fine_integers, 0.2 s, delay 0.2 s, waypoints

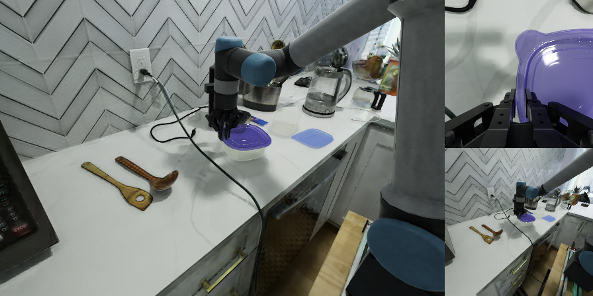R 573 36 81, 0 -1 -100, -39 -92 1, 11. Camera 86 547 477, 58 -61 -54, -70 -71 5
57290,3559,8087,30715,-6275,21,1150

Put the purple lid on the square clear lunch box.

57354,3674,7685,30724,-6250,9,0
